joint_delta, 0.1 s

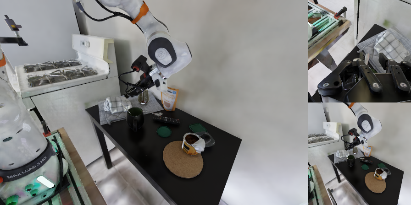R joints 7 11 -23 -123 33 91 22, 405 32 223, -43 64 -64, 81 58 4, 36. Camera 107 -432 510, 62 58 -53, 70 -71 3

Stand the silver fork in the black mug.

R508495496489492507517499
